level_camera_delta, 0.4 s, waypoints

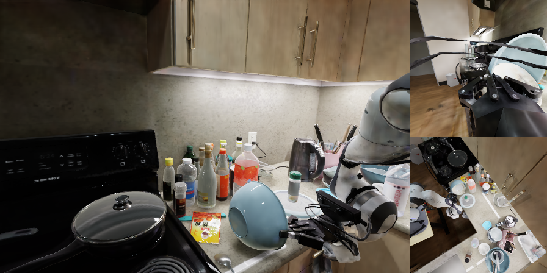R 227 375 495, -97 -7 -23, -23 2 97, 5. Camera 490, 0 20 98, 100 -2 0

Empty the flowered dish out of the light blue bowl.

R503501499500499499495
